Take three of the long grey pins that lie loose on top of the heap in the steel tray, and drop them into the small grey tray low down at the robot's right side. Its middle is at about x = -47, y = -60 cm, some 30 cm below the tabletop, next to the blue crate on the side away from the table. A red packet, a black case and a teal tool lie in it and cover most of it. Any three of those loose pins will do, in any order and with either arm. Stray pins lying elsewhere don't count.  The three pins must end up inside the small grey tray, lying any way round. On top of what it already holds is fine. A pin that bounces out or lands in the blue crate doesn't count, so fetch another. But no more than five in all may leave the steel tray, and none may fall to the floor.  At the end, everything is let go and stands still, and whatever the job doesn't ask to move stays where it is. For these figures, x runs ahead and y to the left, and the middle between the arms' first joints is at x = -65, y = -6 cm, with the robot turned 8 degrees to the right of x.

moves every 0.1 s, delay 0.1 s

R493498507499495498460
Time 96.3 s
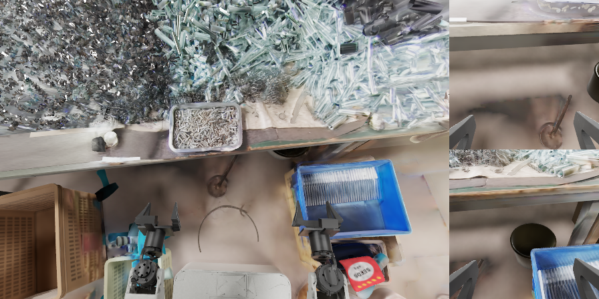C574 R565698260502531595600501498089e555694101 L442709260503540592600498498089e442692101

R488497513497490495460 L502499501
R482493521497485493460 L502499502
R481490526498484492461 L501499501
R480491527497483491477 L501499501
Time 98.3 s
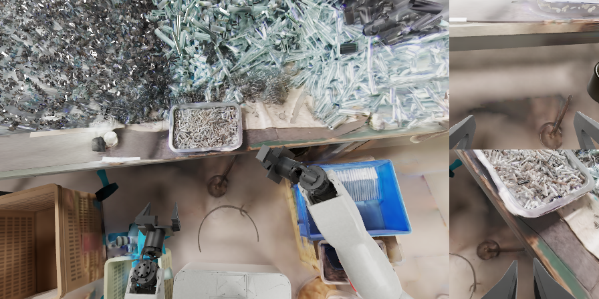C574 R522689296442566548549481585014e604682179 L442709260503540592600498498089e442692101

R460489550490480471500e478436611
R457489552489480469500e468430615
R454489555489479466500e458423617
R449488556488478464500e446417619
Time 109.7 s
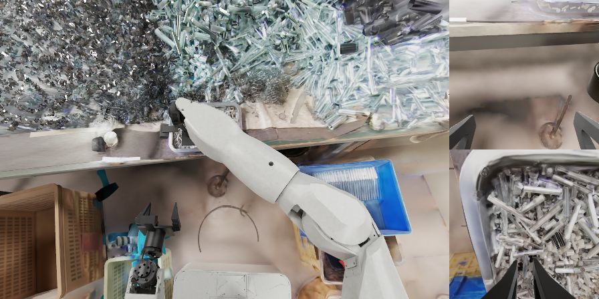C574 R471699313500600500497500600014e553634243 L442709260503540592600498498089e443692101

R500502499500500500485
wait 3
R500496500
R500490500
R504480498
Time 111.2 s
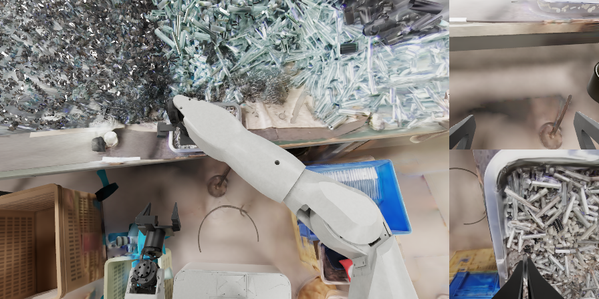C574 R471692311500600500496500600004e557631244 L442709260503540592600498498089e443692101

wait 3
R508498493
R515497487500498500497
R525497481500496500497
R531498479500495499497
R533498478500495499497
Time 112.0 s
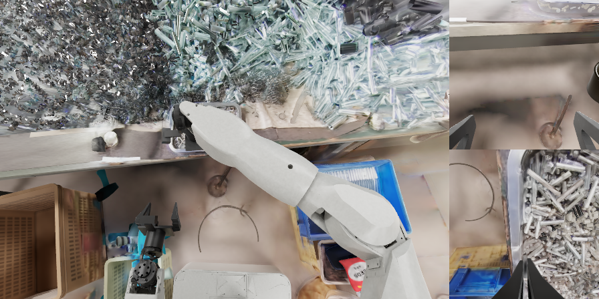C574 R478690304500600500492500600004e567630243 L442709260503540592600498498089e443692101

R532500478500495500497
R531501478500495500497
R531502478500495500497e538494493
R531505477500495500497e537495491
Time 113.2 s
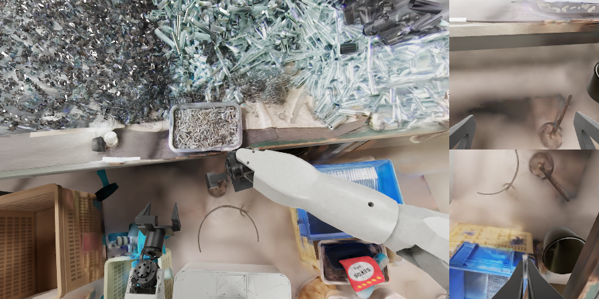C574 R509696277500600499472500596004e605631229 L442709260503540592600498498089e443692101

R528516478500497500497
R528516479e526513476
R528515478e525514475
R528517476
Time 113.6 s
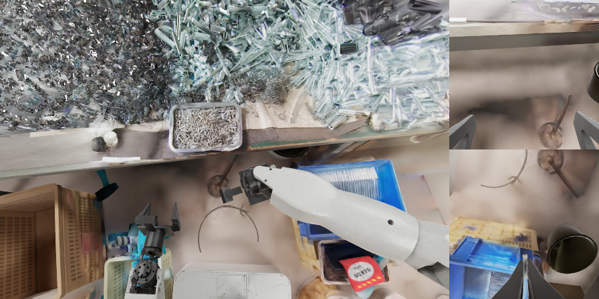C574 R519702269500600501469499595004e615633221 L442709260503540592600498498089e443692101

R528517475
R528516478
R528515478
R528515478e523509471
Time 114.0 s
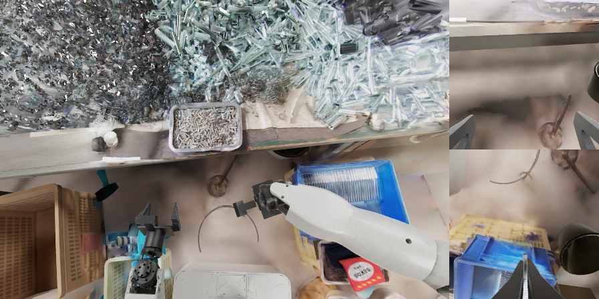C574 R530708259499600500469500595004e625637210 L442709260503540592600498498089e443692101

R527516477e521509470
R528519474
R528518474
R528515478
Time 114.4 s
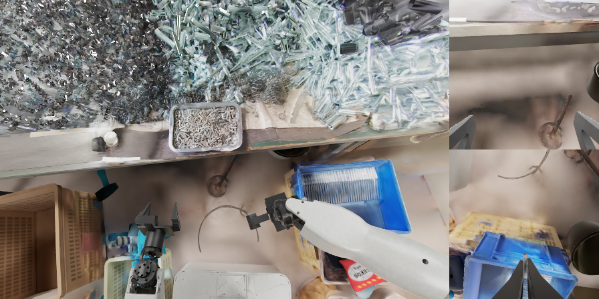C574 R539714250499600499469501595004e632638200 L442709260503540592600498498089e443692101

R528514479
R528514478
R528515476
R528517475e517500468
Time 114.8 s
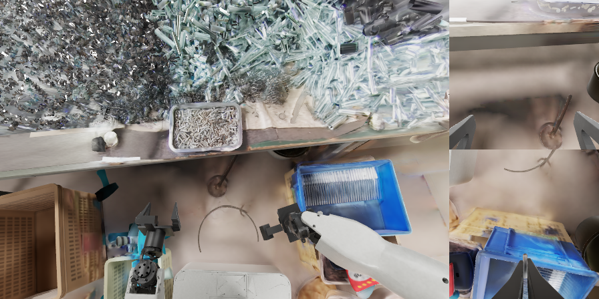C574 R549719242499600500469500595004e640637189 L442709260503540592600498498089e443692101

R528516476e516499468
R527517476
R528517474
R528515477
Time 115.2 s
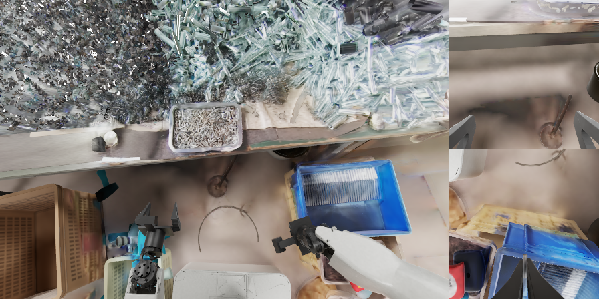C574 R559725233499600500469500595004e646635178 L442709260503540592600498498089e443692101

R527514477
R528514477
R528515475
R528515476
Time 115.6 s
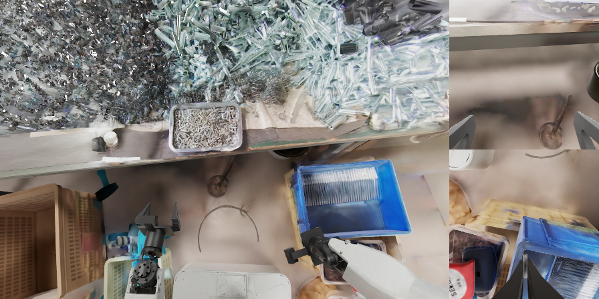C574 R569731224499600500469500595004e650631168 L442709260503540592600498498089e443692101

R528515477
R528515476
R527515477
R527516477
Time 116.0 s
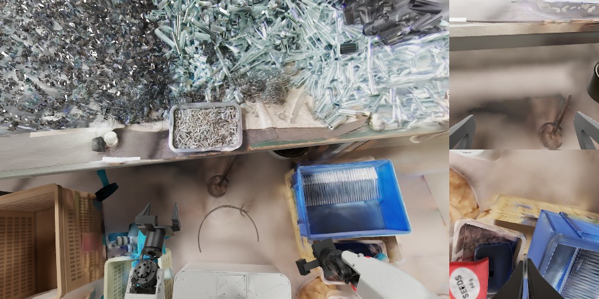C574 R579736215499600500469500595004e654626159 L442709260503540592600498498089e443692101

R526518477
R527519478
R525521478
R524523480
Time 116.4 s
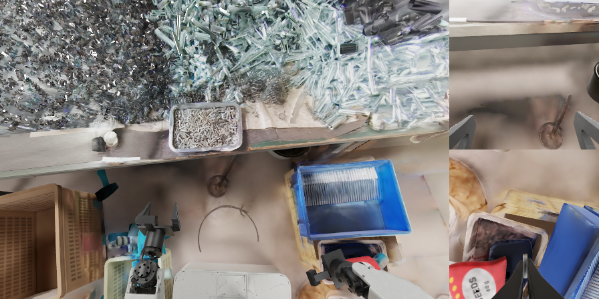C574 R589744206499600500469500595004e655622152 L442709260503540592600498498089e443692101

R522524481e501502487
R520527482e500506489
R520533479
R520538474
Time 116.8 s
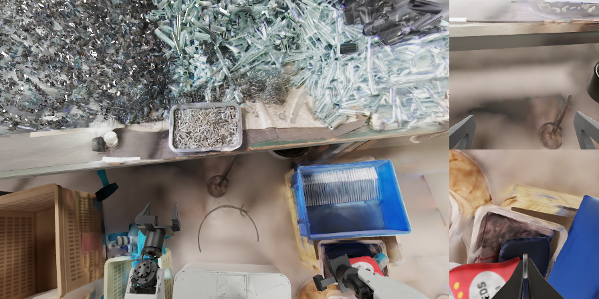C574 R595751202499600502469498595004e656622149 L442709260503540592600498498089e443692101

R514525479497499499497
R504516492
R499515500
R502518499
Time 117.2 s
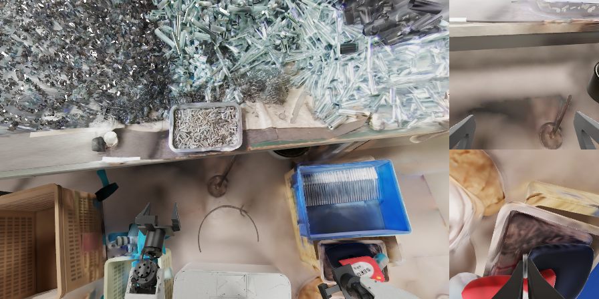C574 R601761194500600499469501595004e655624148 L442709260503540592600498498089e443692101

R503516495
R501513494
R500510495e498508496
R500508498e498508496
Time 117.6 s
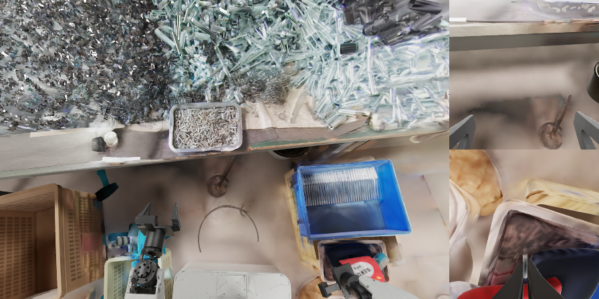C574 R603766193500600500469501595004e655627148 L442709260503540592600498498089e443692101

R500509494
R500511490
R499510494
R498507499
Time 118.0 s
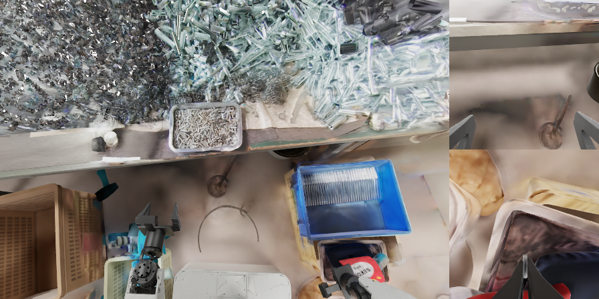C574 R605769192501600499469501595004e654628147 L442709260503540592600498498089e443692101

R497504500500500501514
R497502500500500501512
R497501500500499500510
R497501500
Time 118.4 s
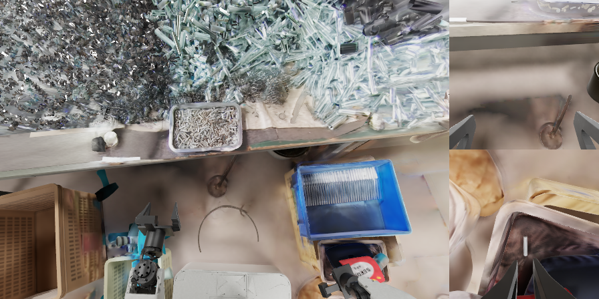C574 R605770192500600499469501595015e654629148 L442709260503540592600498498089e443692101

R497501500
R498501501
hold
hold
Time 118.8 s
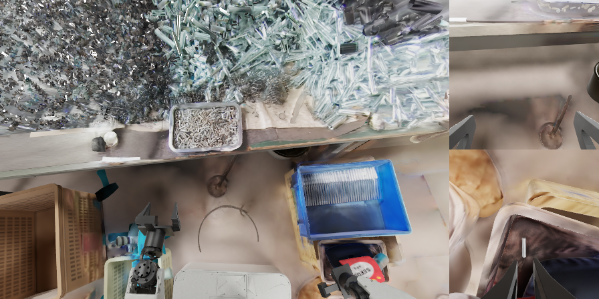C574 R604770192500600500468500595015e654629148 L442709260503540592600498498089e443692101

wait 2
R499490502
R496481503
R489463511
R486450519
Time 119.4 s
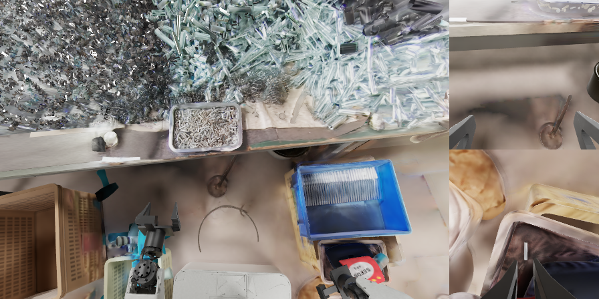C574 R601766191500600497468502595015e654628148 L442709260503540592600498498089e443692101

R477448532
R470455537
R465462537
R460466539
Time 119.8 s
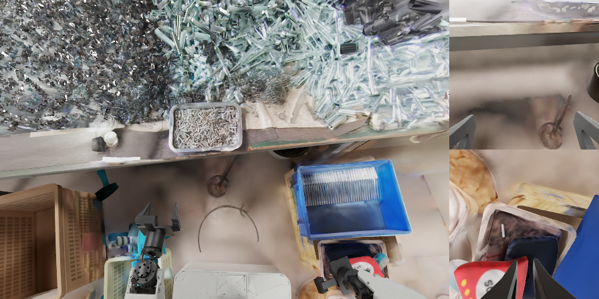C574 R594748202502600498468503595015e655623149 L442709260503540592600498498089e443692101

R457466540
R458466540
R458466540
R458466540e486524526
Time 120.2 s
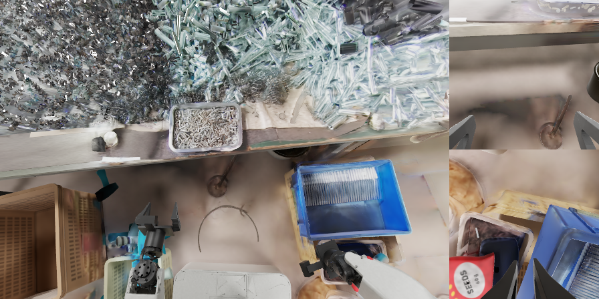C574 R580736216502600498468503595015e653629158 L442709260503540592600498498089e443692101

R458466540e484525528
R457468538
R458471529499496501500
R457466538501493502500
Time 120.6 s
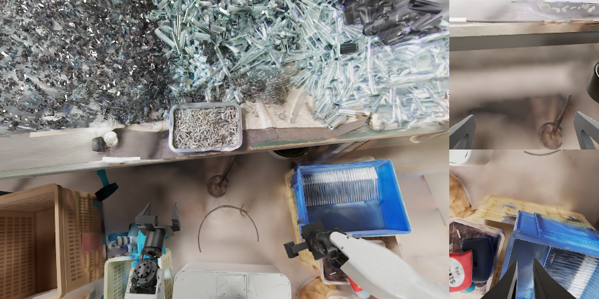C574 R563722231501600496467504594015e646638172 L442709260503540592600498498089e443692101

R459464544503488501500
R459464544503484501500
R458464541501482501500
R458464540501483501500
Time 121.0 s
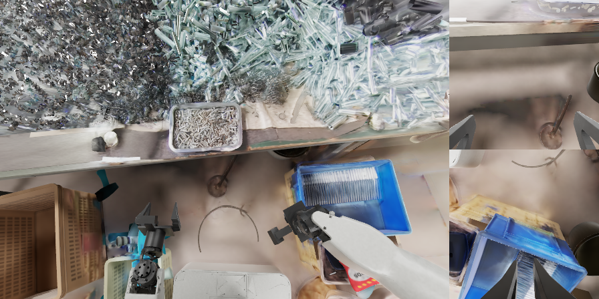C574 R551710246501600498451502587015e639642186 L442709260503540592600498498089e443692101

R459464541502483501500
R459464540501483501500
R464470534501486501500
R468476529501488501500e476484537
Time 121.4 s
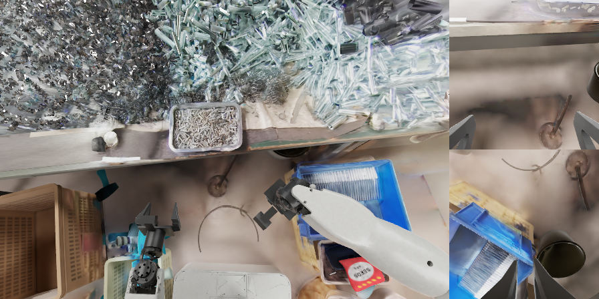C574 R535697263501600499431501572015e627642204 L442709260503540592600498498089e443692101

R474479524500489501500e481479533
R475482525500489500500e479479532
R474480533502490500500
R470482530502490501500
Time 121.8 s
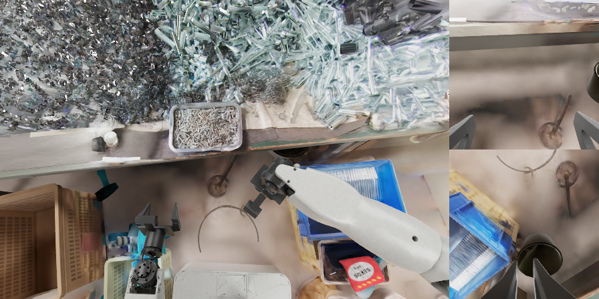C574 R527690273501600500421501561015e618637216 L442709260503540592600498498089e443692101

R469489525500489501500
R471494523499489500500e473482527
R471496524500490500500e473478527
R470493529501489500500
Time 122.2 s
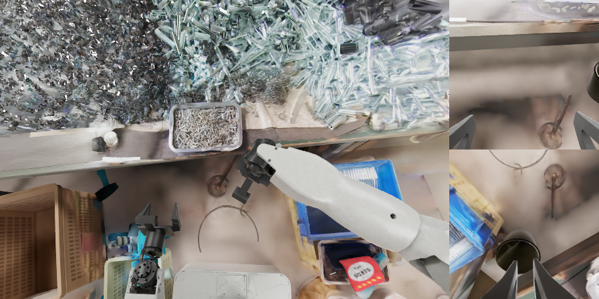C574 R517691281502600497413503549015e608634226 L442709260503540592600498498089e443692101

R468488534502489501500
R468494528501490501500
R469499525500490501500e468485520
R470502524499489501500e467483519
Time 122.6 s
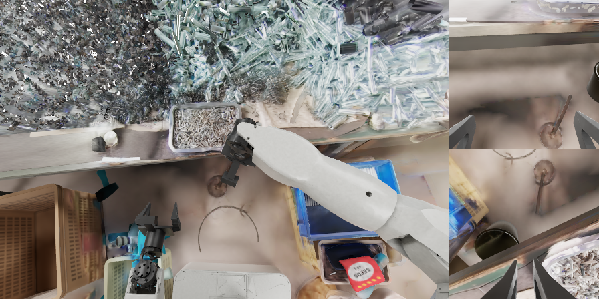C574 R507687293501600500407501538015e598629234 L442709260503540592600498498089e443692101

R471498526500490500500
R468491530502490501500
R468495527501489501500
R468499524500490501500
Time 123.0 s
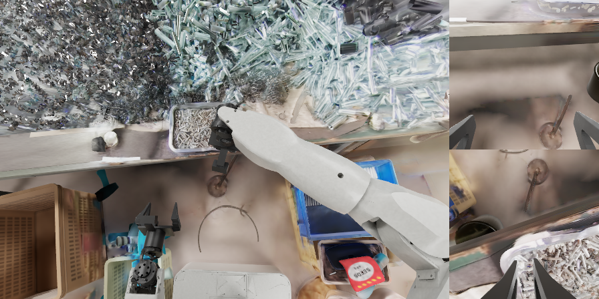C574 R498688304501600499403501523015e585625241 L442709260503540592600498498089e443692101

R471501523500492501500
R475502520500493501500e466494508
R479503516500494500500e471495506
R485501513500495500500
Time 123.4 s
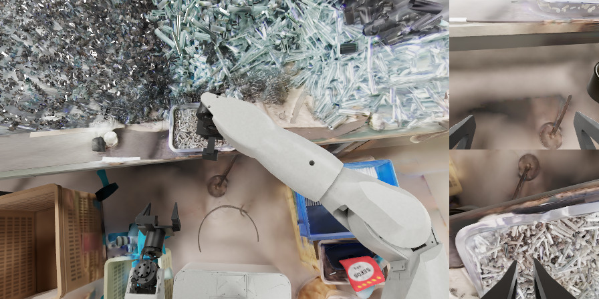C574 R488690313501600499401501511015e571624244 L442709260503540592600498498089e443692101

R489502508
R493506505
R496509503
R498508503
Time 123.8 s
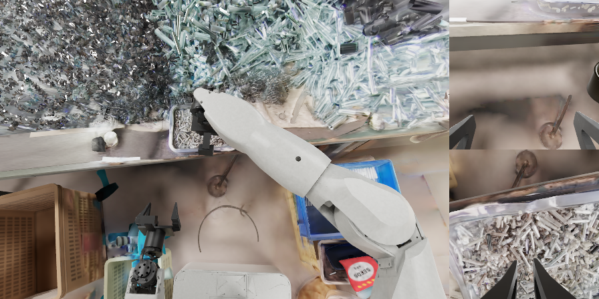C574 R485690316500600500400500509015e566624245 L442709260503540592600498498089e443692101

R497506500
R498507499
R498508499
R499509500
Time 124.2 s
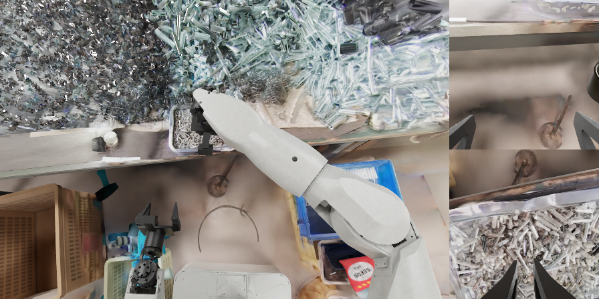C574 R484693317500600500400500509015e565625245 L442709260503540592600498498089e443692101

R500507499
R499504499
hold
hold
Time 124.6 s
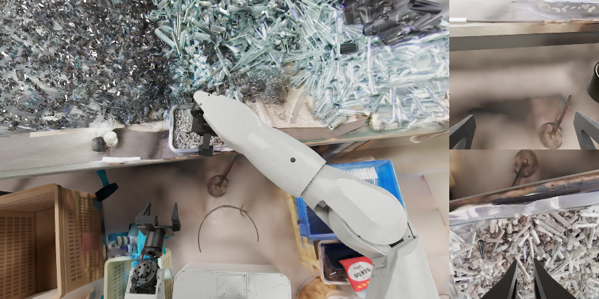C574 R484695317500600500400500509015e564626245 L442709260503540592600498498089e443692101

hold
R500504501
R500508501
R501509501
R500509499
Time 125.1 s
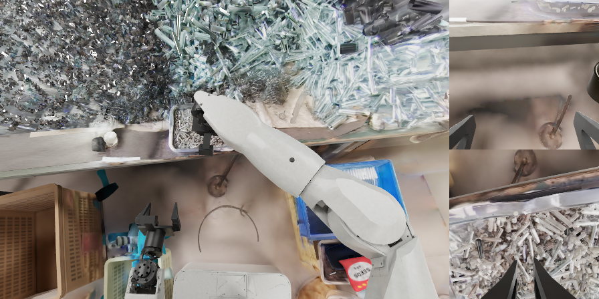C574 R484696317500600500400500509015e564627245 L442709260503540592600498498089e443692101

R499507499
R499505499e498509497
R499504499e498509497
R500506498
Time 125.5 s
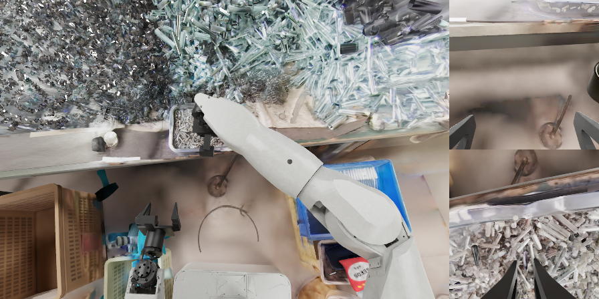C574 R484698317499600500400499509015e563629244 L442709260503540592600498498089e443692101

R501505499
R501503500
R501502500500501499485
R501502500500501499485
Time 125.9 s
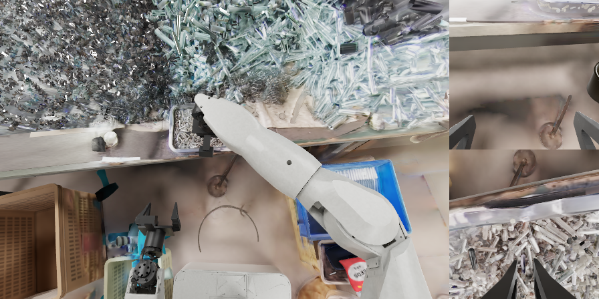C574 R484699317500600500400500509004e563630244 L442709260503540592600498498089e443692101

R500503499
R500502499
R500502499
R500502499
R500496499
R500490499
R504481498
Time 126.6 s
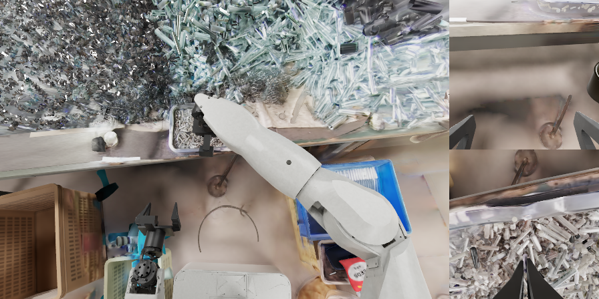C574 R484699317500600500400500510003e563629244 L442709260503540592600498498089e443692101

R507472496
R507478499
R508485506
R505494505
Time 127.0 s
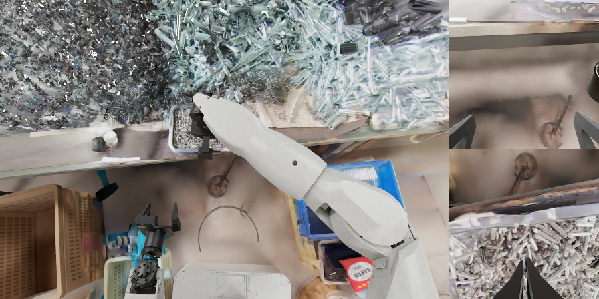C574 R484693315500600499400500508003e565628244 L442709260503540592600498498089e443692101

R502497502
R502498501
R502498501
R501499501
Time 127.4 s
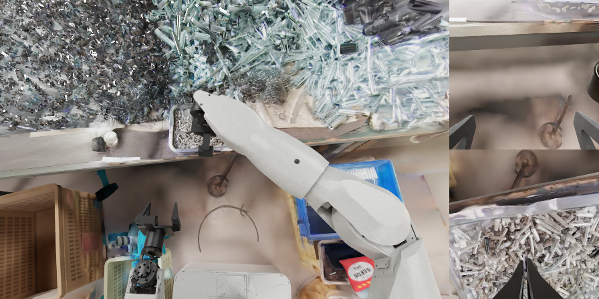C574 R484692316500600500400500509003e566627245 L442709260503540592600498498089e443692101

hold
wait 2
R507498493500502500498
R514497486500505500498
R524497479500508500498
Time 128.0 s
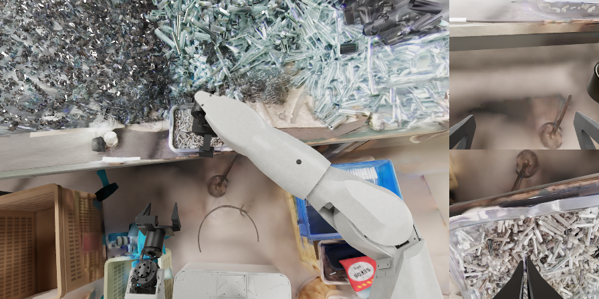C574 R486691314501600500401501511003e569627244 L442709260503540592600498498089e443692101

R530498477500510500498
R532499475500511500498
R531501475500511500498e541496490
R530502474500510500498e539495490
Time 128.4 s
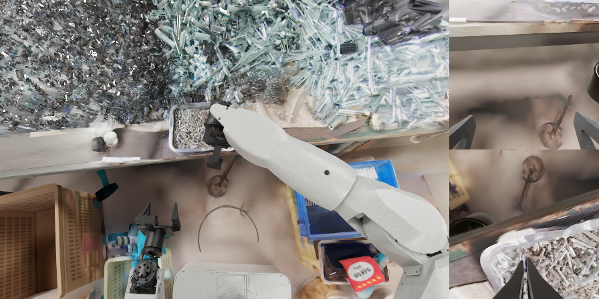C574 R497691303500600500404500527003e584627240 L442709260503540592600498498089e443692101

R530503475500509500498
R529503476500510501498
R529505475500511501498
R529507475500510500498
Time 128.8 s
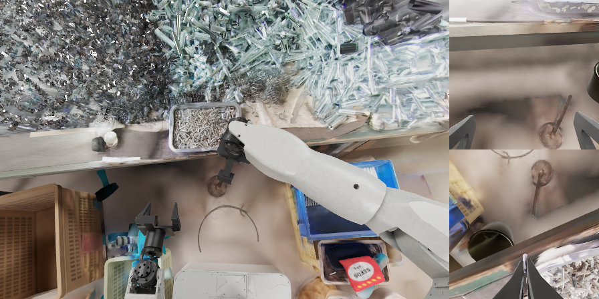C574 R506691294501600500408501538003e596627236 L442709260503540592600498498089e443692101

R528511474500510500498
R528513474500510500498
R528514475500510500498
R528515476500510500498
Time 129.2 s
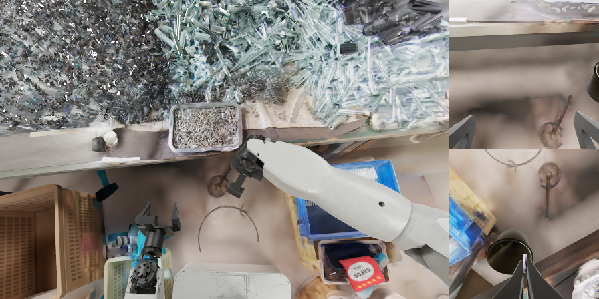C574 R517695282500600499415500553003e609629227 L442709260503540592600498498089e443692101

R528516476500511500498
R527517475500510500498
R527518475500510500498
R527518476500510500498
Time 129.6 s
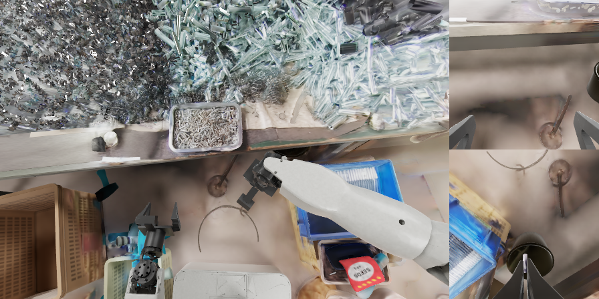C574 R525700274500600499423500563003e618631220 L442709260503540592600498498089e443692101

R527517476500510500498
R527517476500510500498
R527517475500511500498e523511471
R527517475500511500498e522511470
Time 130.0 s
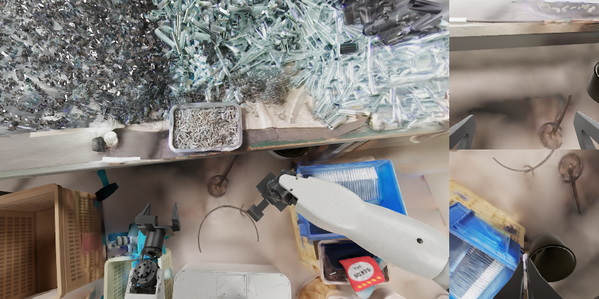C574 R536707263500600500434500575003e628633209 L442709260503540592600498498089e443692101

R527520473499510500498
R528520473499510499498
R527517476500510499498
R526516476501510500498
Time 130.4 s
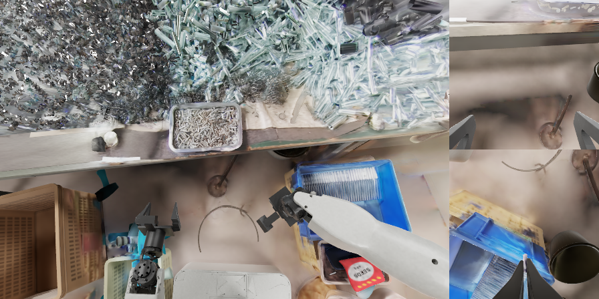C574 R545714253500600499445501584003e635635198 L442709260503540592600498498089e443692101

R527516476501511500498
R528517474500511500498
R528517474499510500498
R527517474499510500498
